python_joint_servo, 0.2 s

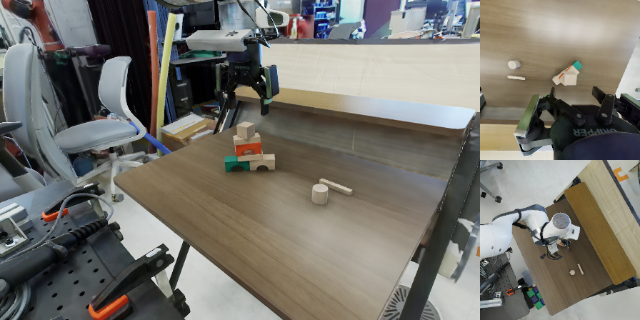R joints 9 37 -6 -98 7 136 -10, 679 47 142, 2 3 -100, -17 99 3, 89. Camera 282 -396 323, 56 69 -45, 75 -66 -8
arm.servo_j([0.155, 0.638, -0.110, -1.709, 0.116, 2.369, -0.181])
arm.gripper.move(0.089)

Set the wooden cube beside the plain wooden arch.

arm.servo_j([0.179, 0.598, -0.134, -1.747, 0.082, 2.343, -0.144])
arm.gripper.move(0.088)
